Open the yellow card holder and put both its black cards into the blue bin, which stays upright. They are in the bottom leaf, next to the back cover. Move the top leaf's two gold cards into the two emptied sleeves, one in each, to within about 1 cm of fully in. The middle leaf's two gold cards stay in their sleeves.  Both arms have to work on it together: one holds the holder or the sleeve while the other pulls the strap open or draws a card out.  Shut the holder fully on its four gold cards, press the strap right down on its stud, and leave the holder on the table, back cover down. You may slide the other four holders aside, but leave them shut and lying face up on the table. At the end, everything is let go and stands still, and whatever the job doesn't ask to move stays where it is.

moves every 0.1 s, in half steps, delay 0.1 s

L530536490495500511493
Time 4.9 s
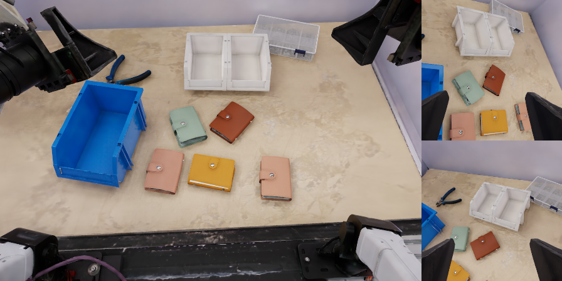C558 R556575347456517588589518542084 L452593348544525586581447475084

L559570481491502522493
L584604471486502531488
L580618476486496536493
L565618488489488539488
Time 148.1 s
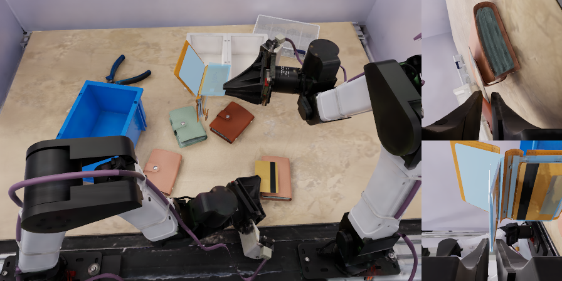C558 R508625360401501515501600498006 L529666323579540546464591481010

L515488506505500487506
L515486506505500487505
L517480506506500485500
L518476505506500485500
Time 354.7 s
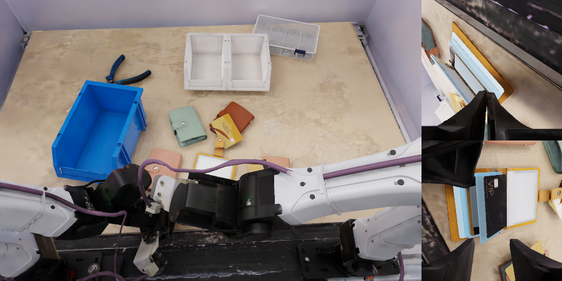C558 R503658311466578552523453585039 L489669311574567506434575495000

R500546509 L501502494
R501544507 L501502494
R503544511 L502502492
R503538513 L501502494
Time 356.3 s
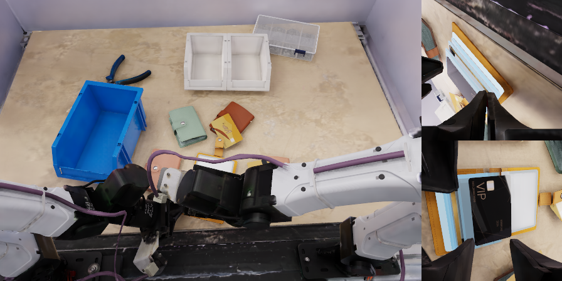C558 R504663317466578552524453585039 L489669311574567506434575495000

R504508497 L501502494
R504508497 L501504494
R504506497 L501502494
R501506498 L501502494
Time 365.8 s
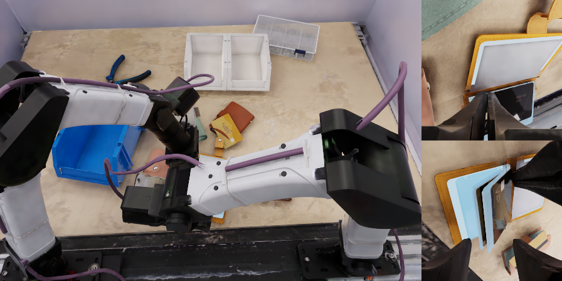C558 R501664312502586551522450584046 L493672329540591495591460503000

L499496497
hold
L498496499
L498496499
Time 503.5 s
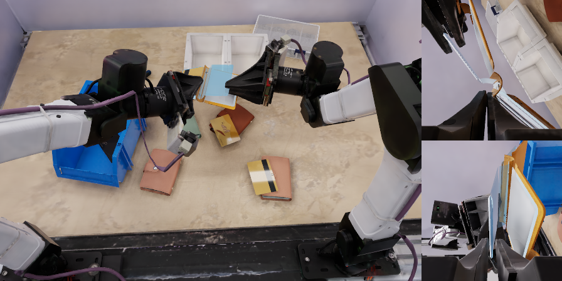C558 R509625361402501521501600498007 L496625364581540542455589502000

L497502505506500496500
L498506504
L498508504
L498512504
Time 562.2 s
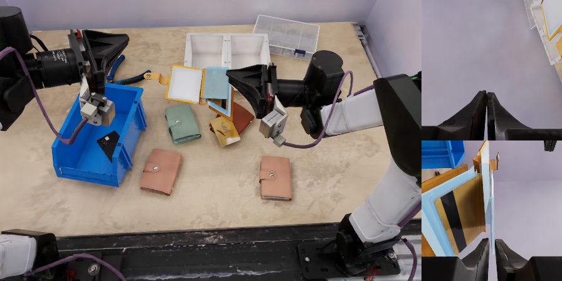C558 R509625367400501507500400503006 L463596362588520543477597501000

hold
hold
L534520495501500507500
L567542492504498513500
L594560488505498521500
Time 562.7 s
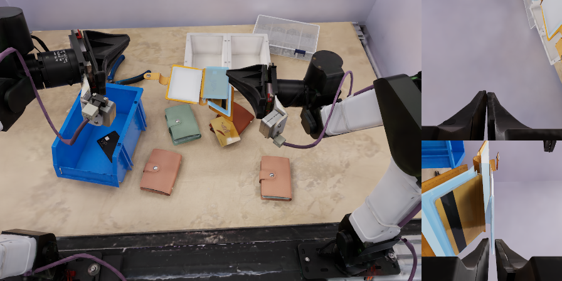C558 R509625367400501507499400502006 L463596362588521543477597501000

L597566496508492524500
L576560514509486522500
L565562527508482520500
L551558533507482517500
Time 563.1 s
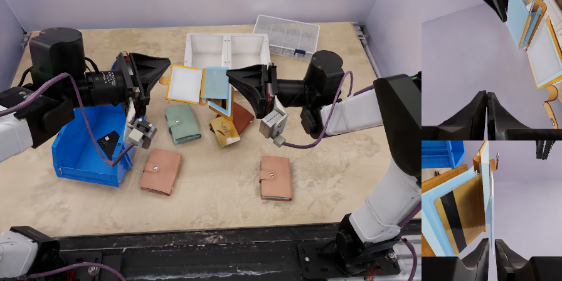C558 R509625367400501507499400502006 L483607357587530538466594504000

L547552535507484513500
L546544533509488509500
L549544532508490506500
L532528525507492504500
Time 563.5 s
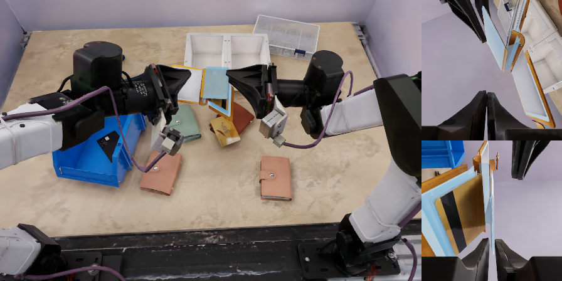C558 R509625367400501507499400502006 L492617359584536541459591503000

L517510520506492501500
L501494516507492499500
L500492513505494498500
L500494509
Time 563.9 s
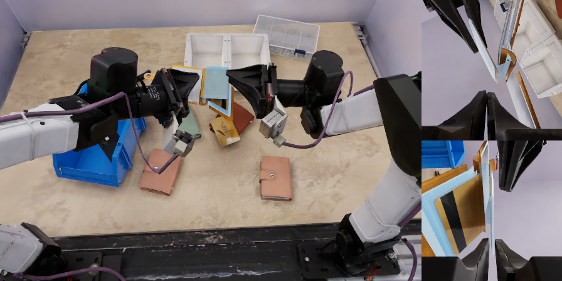C558 R509625367400501507499400502006 L494620361582537544458590504000

L501496507
L502498505
L503500504
L503502504
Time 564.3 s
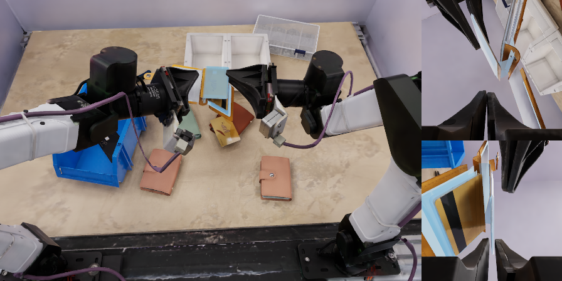C558 R509625367400501507500400502006 L494619362582536545458591505000

hold
hold
hold
hold
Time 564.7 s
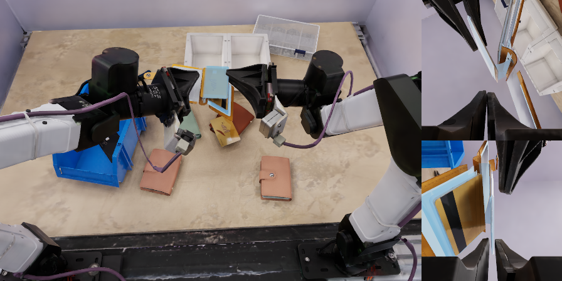C558 R509625367400500507500400502006 L494619362581536545458590504000

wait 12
R500500500500500500507
hold
hold
hold
hold
hold
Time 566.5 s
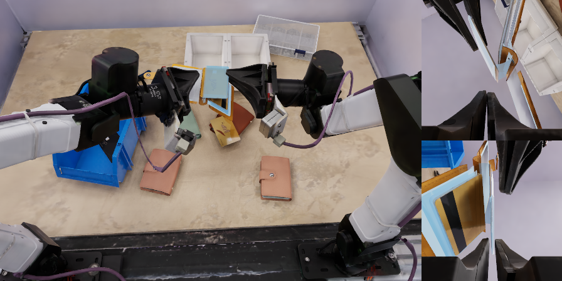C558 R509625367400500507500400502006 L495619362582536545458591504000

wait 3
L498516499500494500500
L496526503500488500500
L496532503500486500500
L493542501499486502500
L491548500498488504500
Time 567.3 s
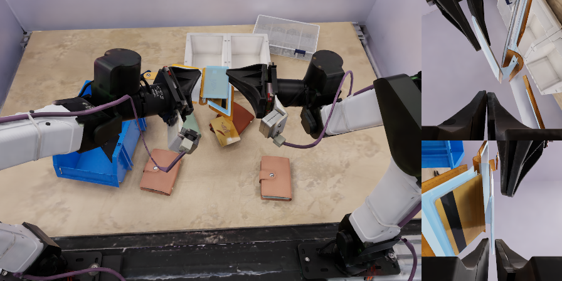C558 R509625367400500507500400502006 L495619362581534548459591504000

L491538500498490504500
L492534498498492504500
L492532498498494504500
L493536496
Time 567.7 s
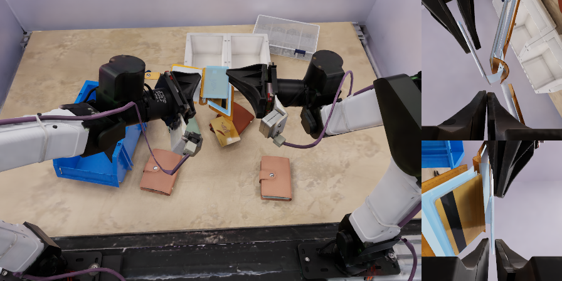C558 R509625367400500507500400502006 L495622363579534550459591503000

L494542495
L494544495
L495542493
L494534495
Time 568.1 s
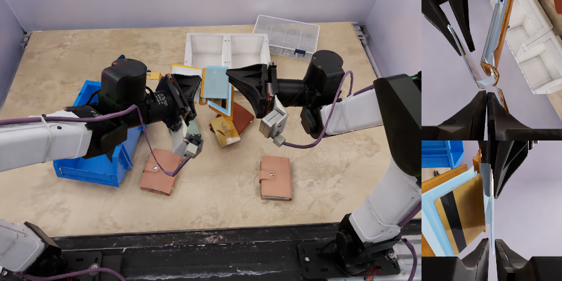C558 R509625367400500507500400502006 L495624363579535551458591503000

L492530494
L492524494
L492524494
L492526494
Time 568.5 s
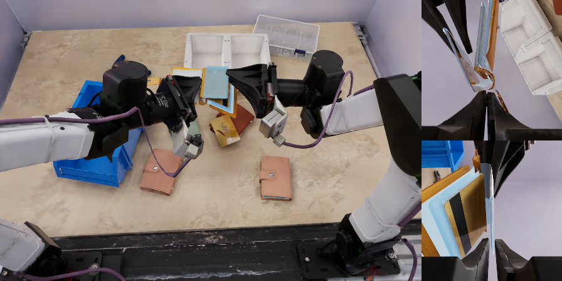C558 R509625367400500507500400502006 L496625363579534551459591503000

L492526494
L492524494
L496516495
L496508498
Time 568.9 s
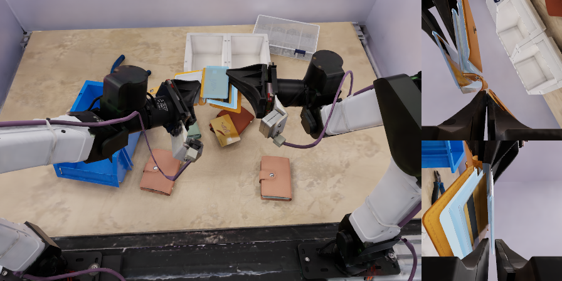C558 R509625367400500507500400502006 L495628362578536551457590502000

hold
hold
hold
L501504498
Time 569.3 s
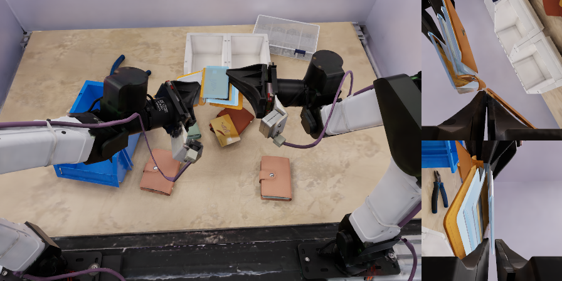C558 R509625367400500507500400502006 L495628362578536552457590501000

L503508499
L503512499
L503514499
L504516497
L504518497
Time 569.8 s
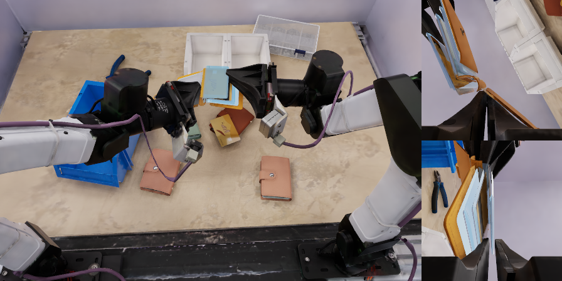C558 R509625367400500507500400502006 L495629363578535552458591502000

L504518497
L503516495
L503514495
L501514494
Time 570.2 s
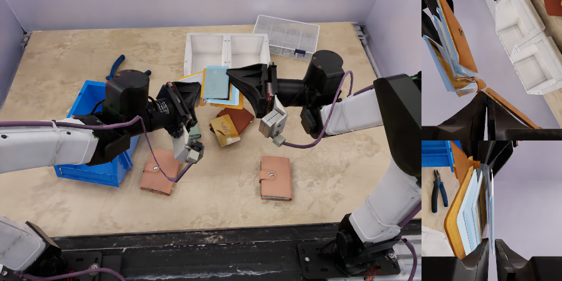C558 R509625367400500507500400502006 L495629363578534553458591503000

L501514494
L501514494
L501514494
L501512494
L500512496
L500510496
L500510496
L500510496
L500510496
L501508498
L501506498
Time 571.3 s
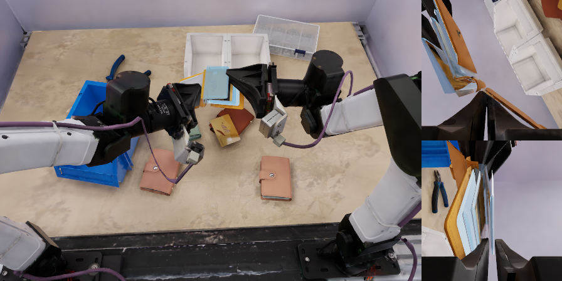C558 R509625367400501507500400502006 L495630362578535552458591502000

L500504500
hold
hold
hold
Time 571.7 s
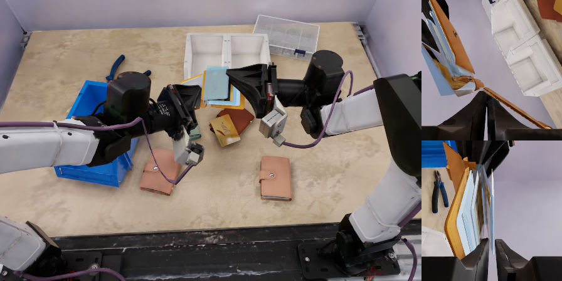C558 R509625367400501507500400502006 L495631362577536552457590501000

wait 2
L497488501
L494478499
L492468498
L489454499
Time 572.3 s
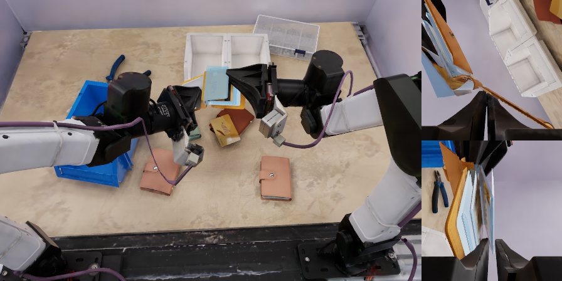C558 R509625367400501507500400502007 L495632362577538551456590500000

L487436498505500494500
L487418498508500488500
L482402500511498483500
L479386502514496478500
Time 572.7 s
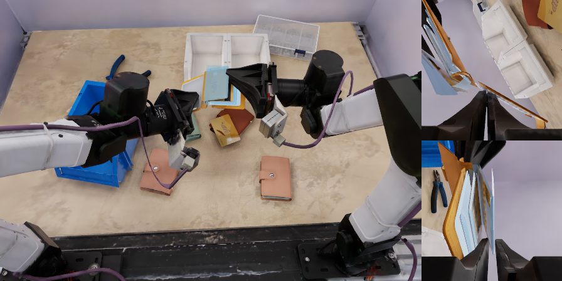C558 R509625367400500507500400501007 L493632359577542547454589496000

L484396510516496481500
L491412513515496483500
L496430516515496488500
L497436519515496488500
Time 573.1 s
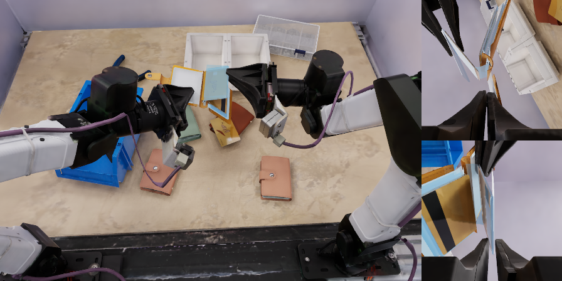C558 R509625367400500507500400501007 L492627357579540547458590495000

L497432519517496489500
L496432521519496489500
L497434519517496489500
L498446513516498490500
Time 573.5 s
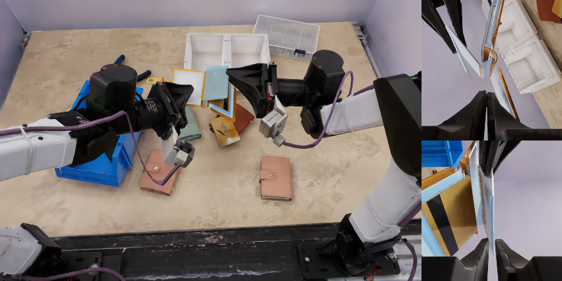C558 R509625367400500507500400501007 L491624358579538548459591496000

L500466509512498495500
L502484505506500496500
L500496504
hold
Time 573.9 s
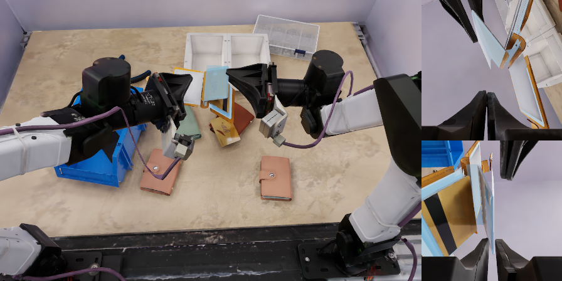C558 R509625367400500507500400501007 L491618359580532551462593500000

hold
L503504499
L501506498
L501506498
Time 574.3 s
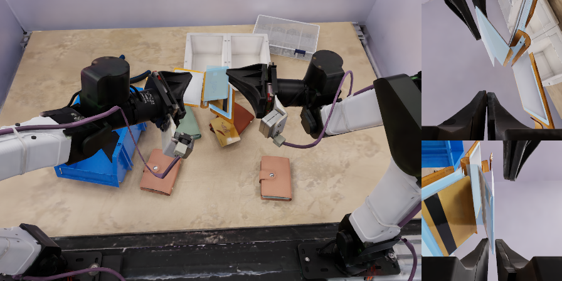C558 R509625367400500507500400502007 L491618359580531551463593501000

L501506498
L501506498
L501506498
L501506498
L501506498
L501506498
L501506498
L501506498
L501506498
L494512459494488499514
L486520418486474497507
L480532393480462494509
L472536393475454492500
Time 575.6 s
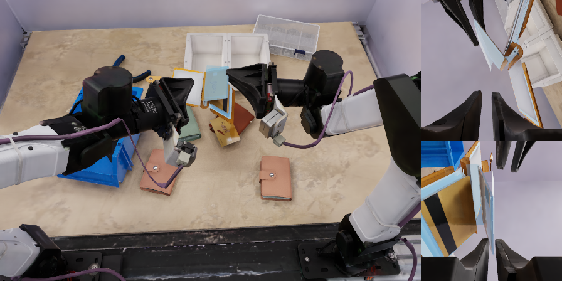C558 R509625367400500507500400502007 L492619352579532552463593499008

L470560440474446493505
L473590475472444497500
L486612506475446501500
L497614523479448498500
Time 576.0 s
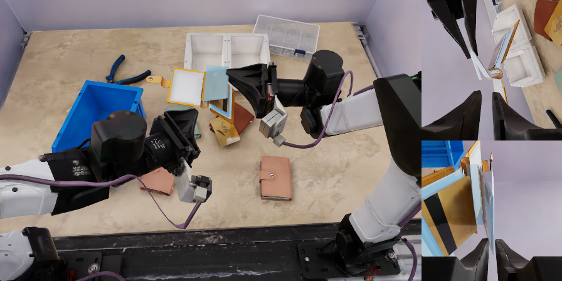C558 R509625367400500507500400502007 L494625339572536560467593485011

L511602531484452492500
L518588531489456486500
L527574532492458480506
L535564533494458477506
